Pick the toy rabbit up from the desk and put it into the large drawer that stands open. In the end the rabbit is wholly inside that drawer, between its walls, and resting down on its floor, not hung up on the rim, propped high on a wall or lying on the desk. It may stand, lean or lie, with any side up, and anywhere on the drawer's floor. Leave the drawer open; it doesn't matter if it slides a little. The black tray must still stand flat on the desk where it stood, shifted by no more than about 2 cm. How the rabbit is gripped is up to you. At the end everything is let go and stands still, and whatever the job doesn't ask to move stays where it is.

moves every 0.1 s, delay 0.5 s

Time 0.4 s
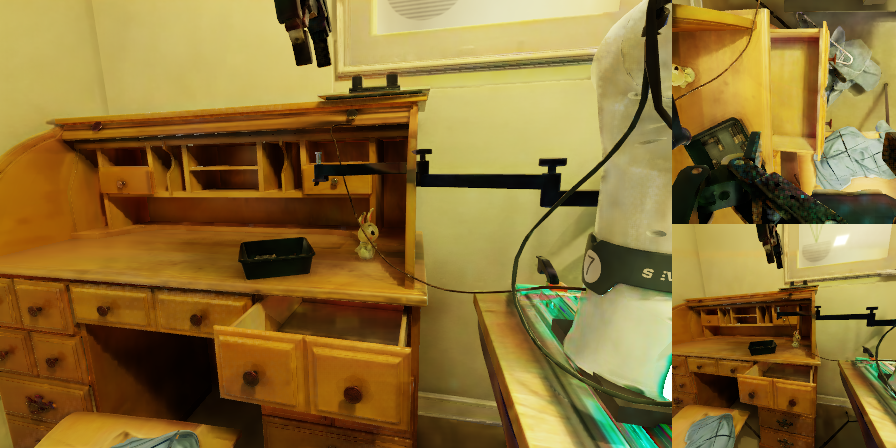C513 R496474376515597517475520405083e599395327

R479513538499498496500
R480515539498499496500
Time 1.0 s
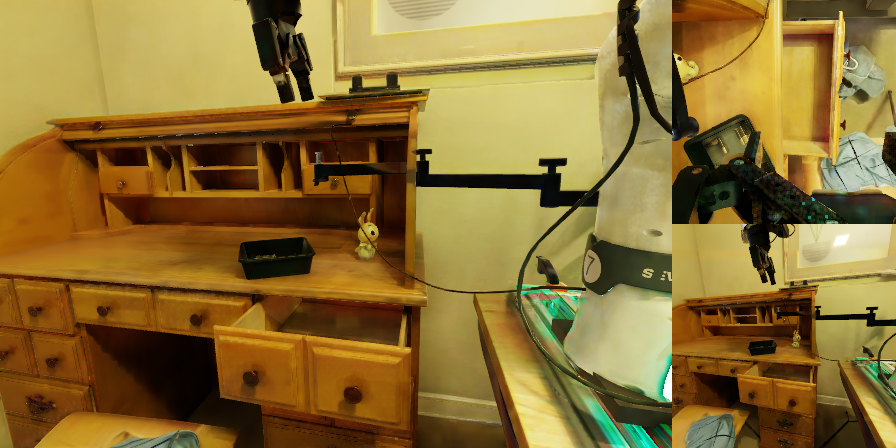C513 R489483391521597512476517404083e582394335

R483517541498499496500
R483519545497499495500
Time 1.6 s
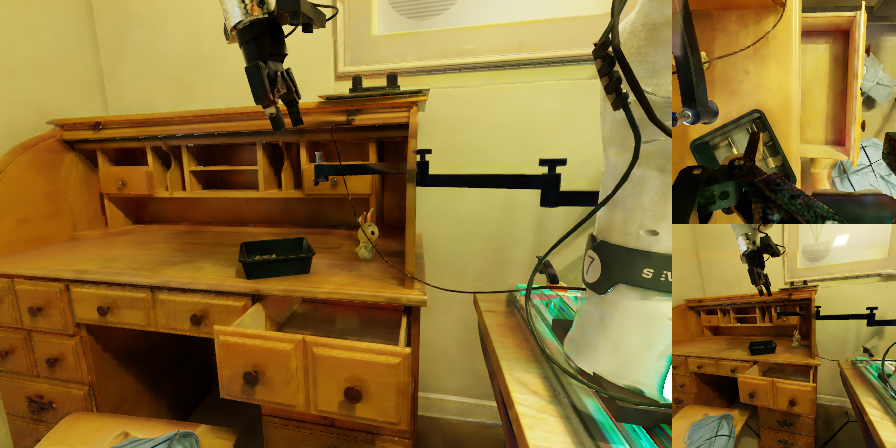C513 R483492405527596509477515404083e566397343

R492515535496500495500
R494516535495500495500
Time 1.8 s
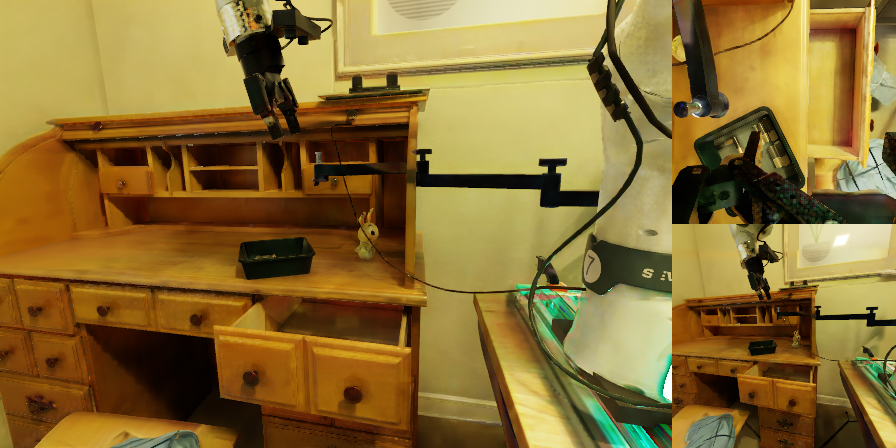C513 R481495411529595508477515404083e561399346

R495517536495500495500
R496519540494500495500
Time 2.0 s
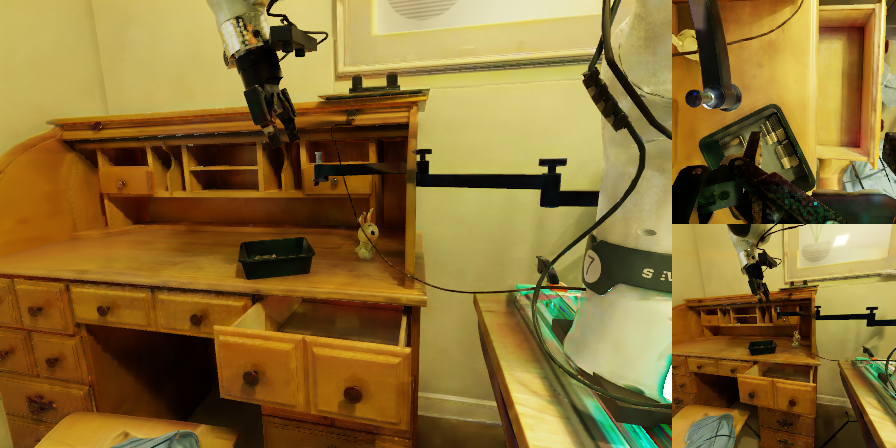C513 R480497415530595507477514404083e558400349

R497515533494500496500
R499516534494500495500
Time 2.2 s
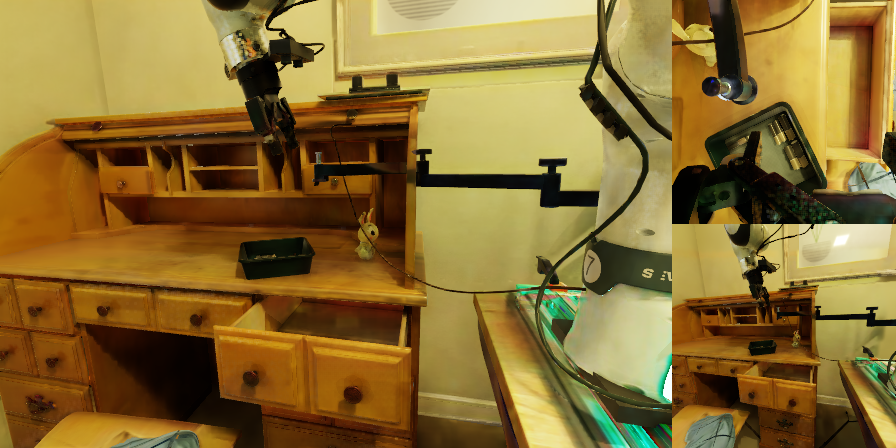C513 R479502422533594506478514404083e552403353

R501517536494500495500
R503519539494500495500
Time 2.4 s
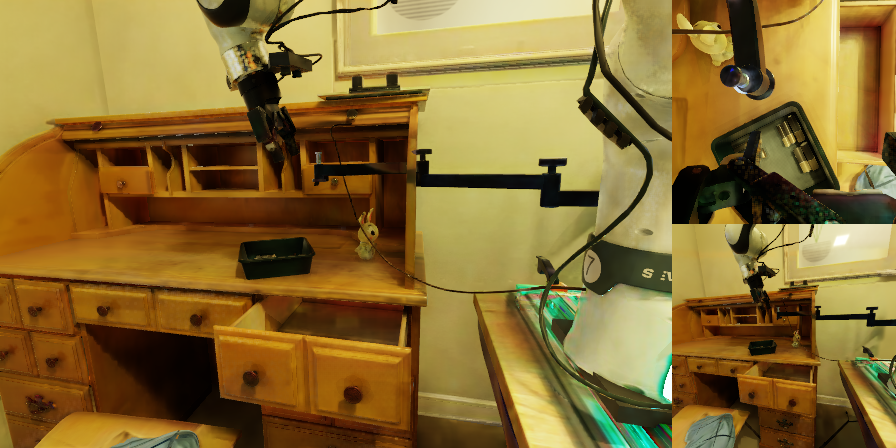C513 R479505427535594505478513403083e548406356

R501516533495500496500
R504517533495500496500
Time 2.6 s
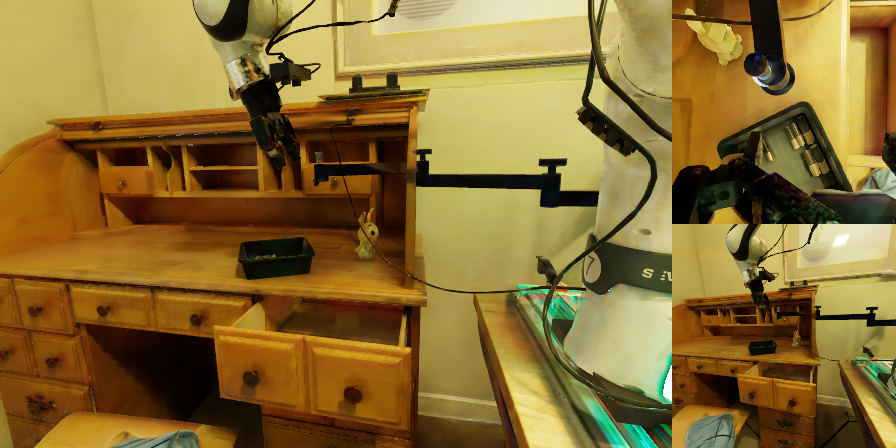C513 R479508432537593503478512403083e545410359

R507518533495500496500
R510520535494500495500
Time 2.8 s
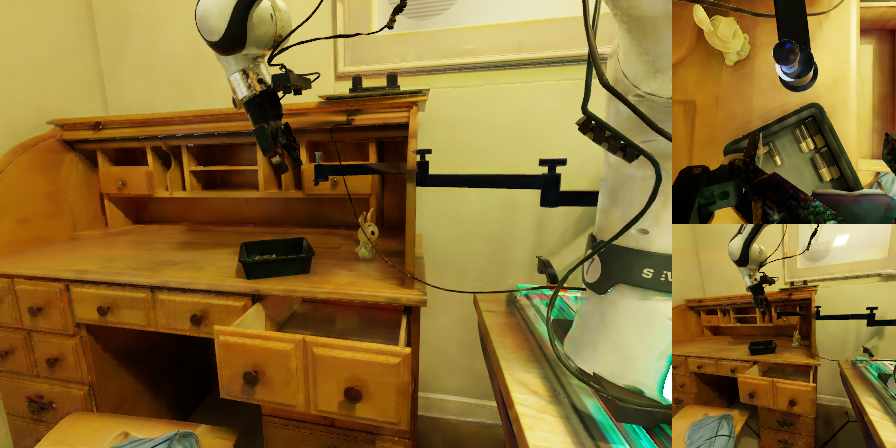C513 R480511437539592501478511403083e542413363

R508516529495500496500
R510519529495501496500
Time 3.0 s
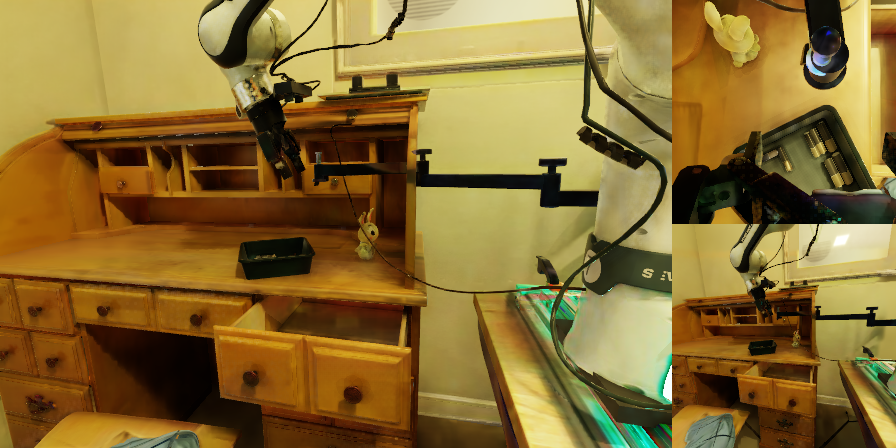C513 R481514442541591500478510403083e539417366

R513521529495501496500
R516524530495500495500
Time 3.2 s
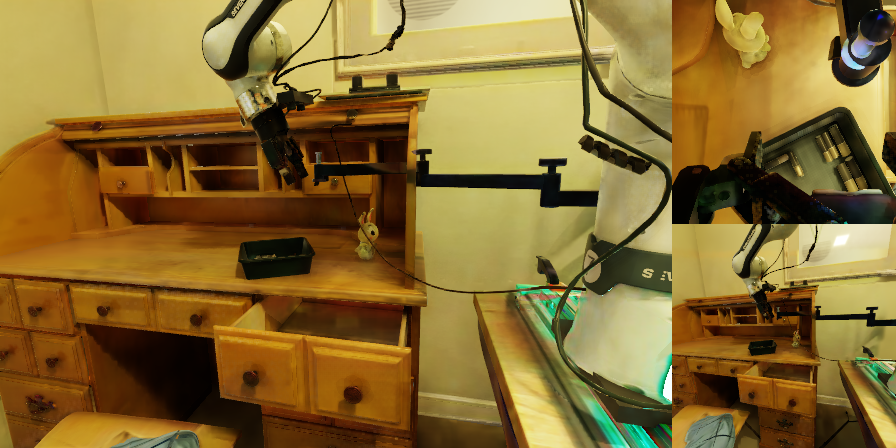C513 R482518447543590498478509403083e537421370

R513519525495500496500
R515521523496500496500
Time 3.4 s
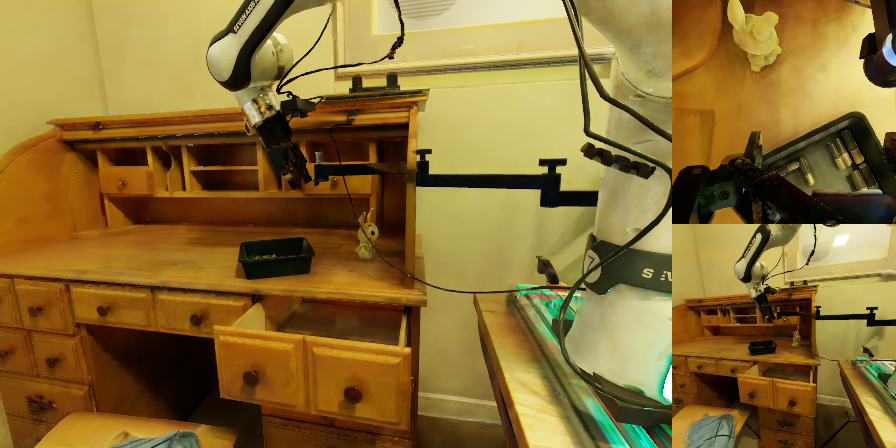C513 R485521451546589496478507403083e535425373

R518523521496501495500
R520524519496501494500
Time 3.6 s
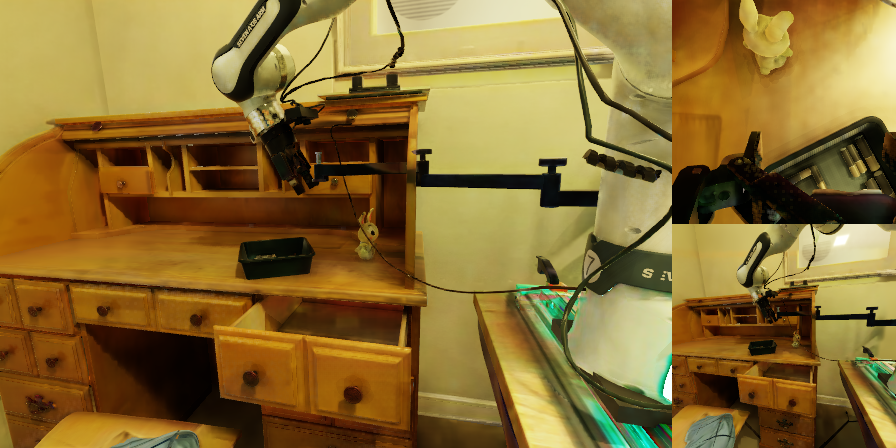C513 R487525455547588495477506403083e534429376

R518521517496500495500
R516518514497500495500
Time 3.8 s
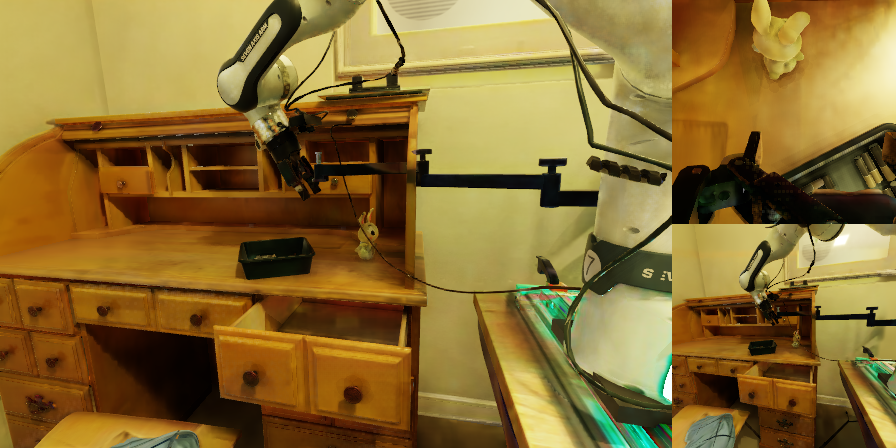C513 R489528458549587493477506403083e533432378

R515514510497500495500
R513510508498500496500
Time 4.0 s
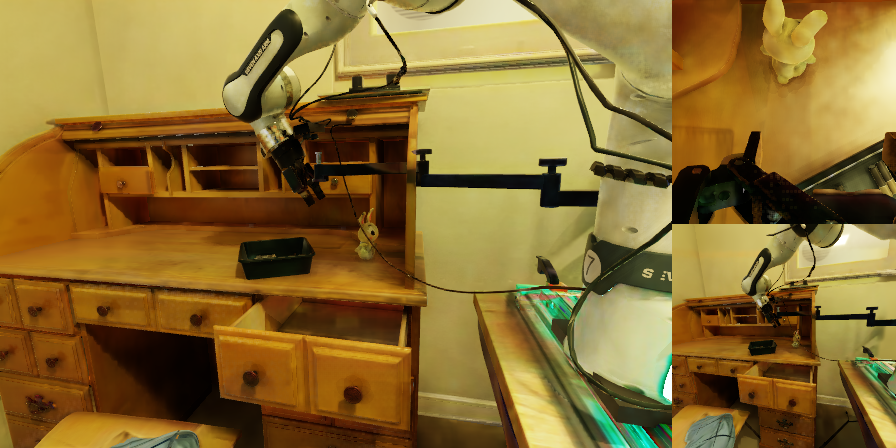C513 R493533462551585491477504403083e532437382

R511507507498500496500
R510504507498500496500
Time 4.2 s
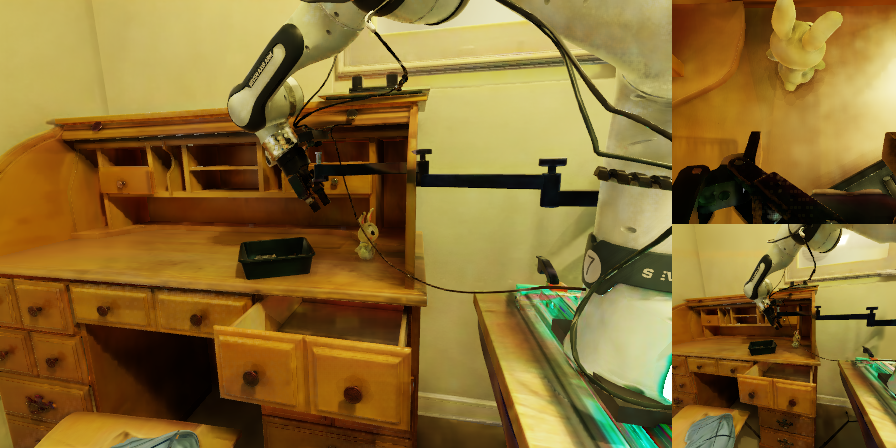C513 R496537464553584489476503403083e532441384

R509502506498500497500
R508502507499499497500
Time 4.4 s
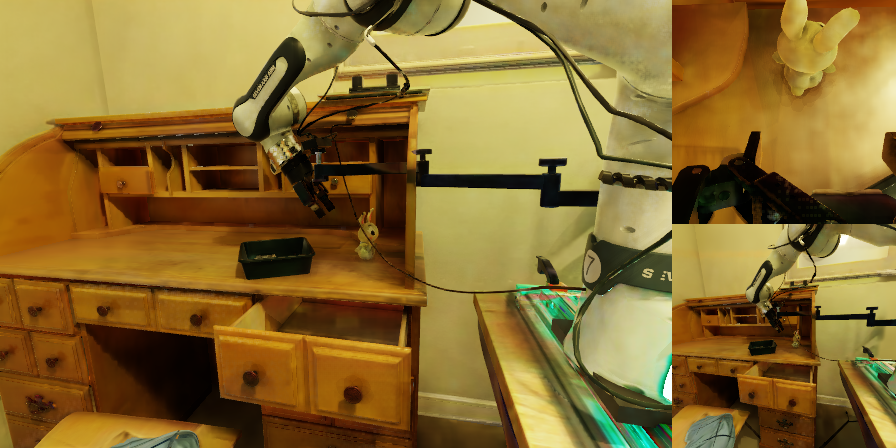C513 R499541466555583488475502403083e531444386

R508501506499499497500
R508501506499499497500
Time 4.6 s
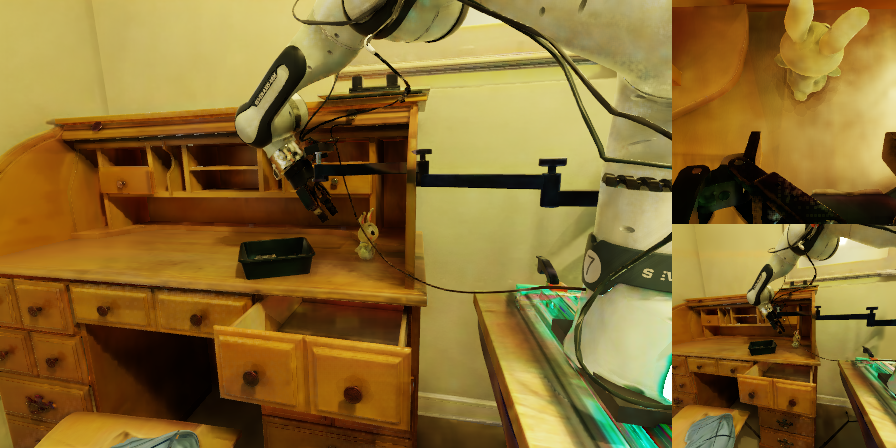C513 R501544466556582487475502403083e531446387

R508501506499499497500
R506499506
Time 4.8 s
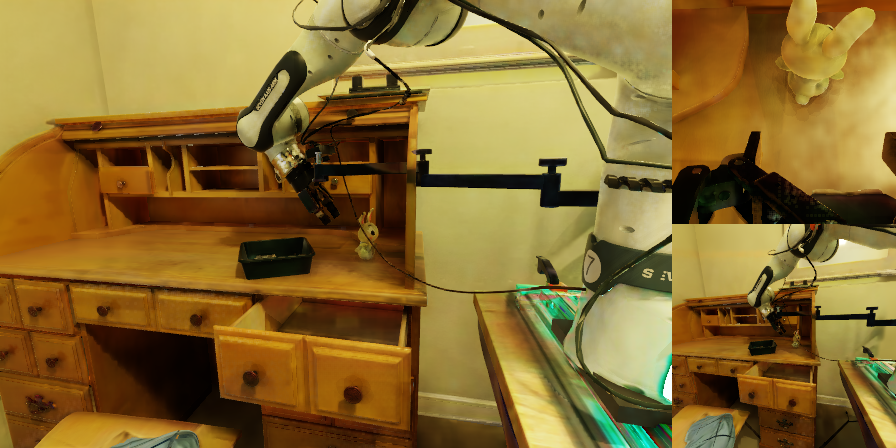C513 R502545466557581486474501403083e531447387

R505497506
R503495506
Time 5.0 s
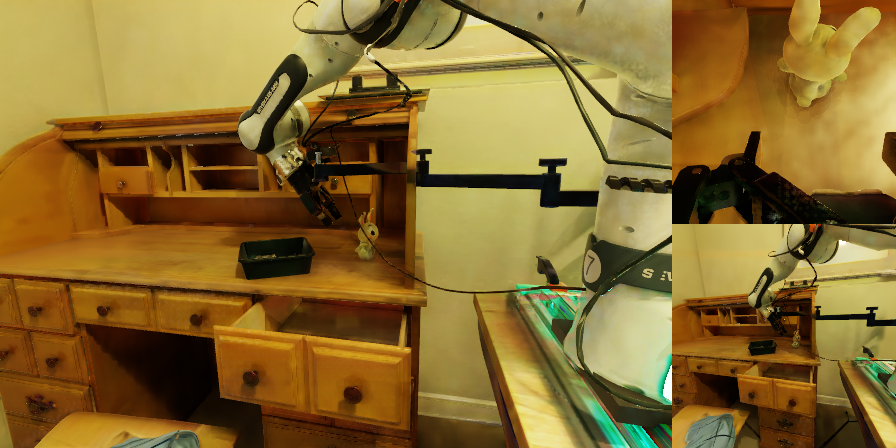C513 R503546467558580485474501403083e531448388

R503494506
R503493506
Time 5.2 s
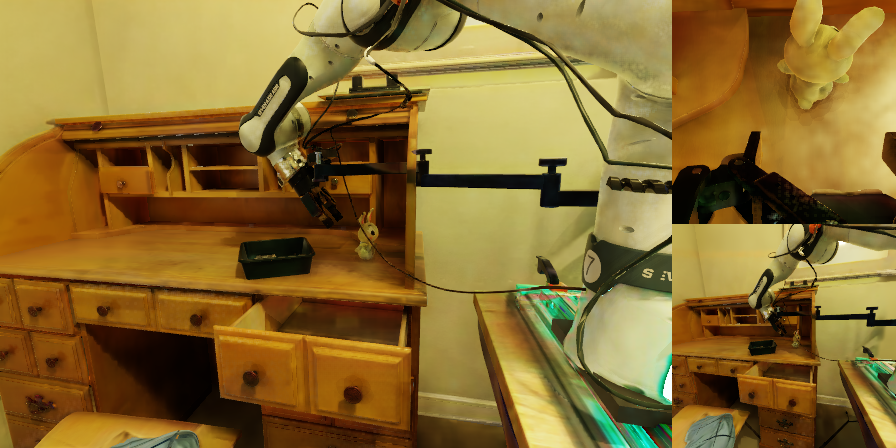C513 R504547467558580485474501404083e531449388

R503494505
R502495504
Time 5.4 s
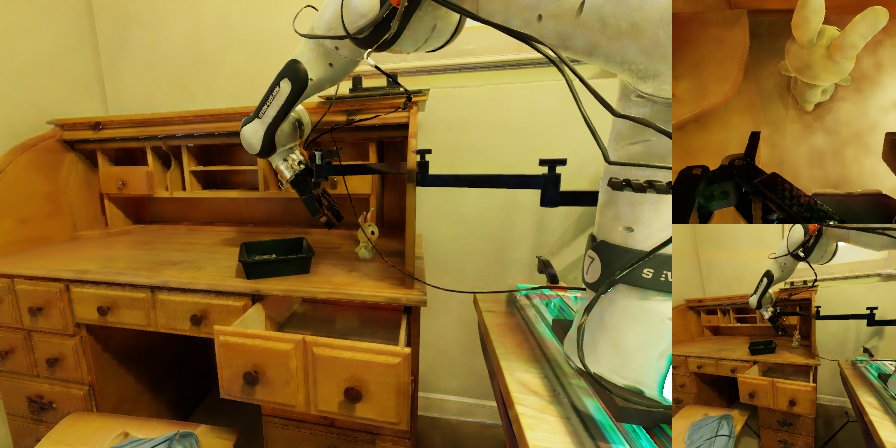C513 R504548467559579485474501404083e531449388

R501498503
hold
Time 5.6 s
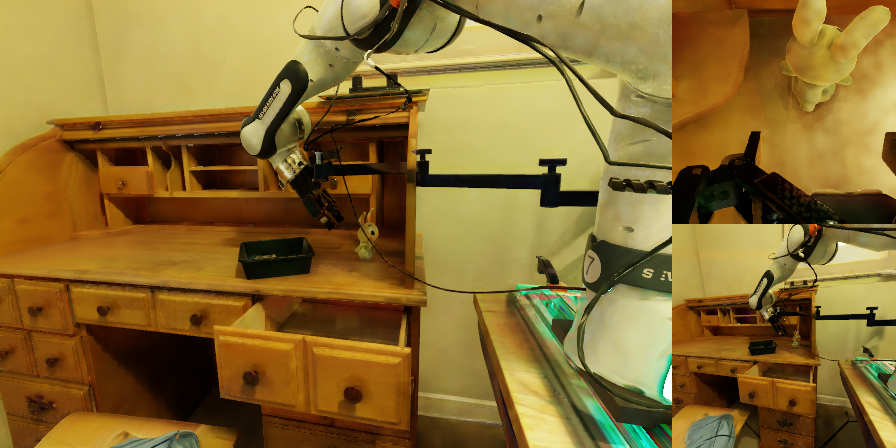C513 R504548467559579485474501404083e531450388

hold
hold
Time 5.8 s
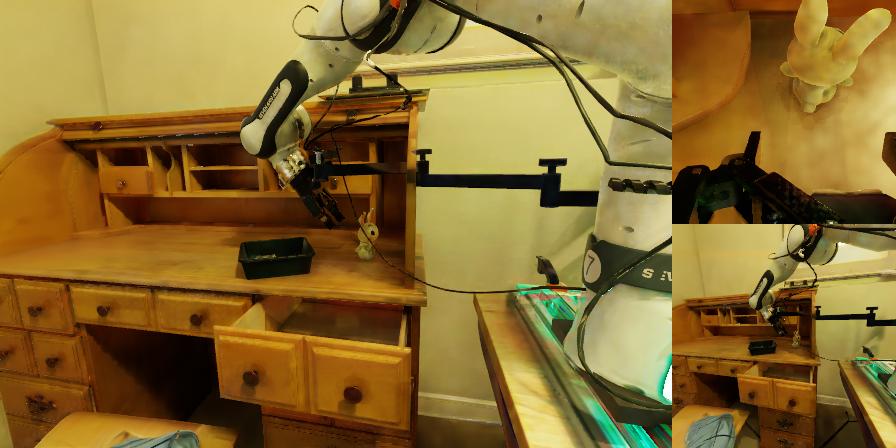C513 R505547467559579485474501403083e531450388

hold
hold
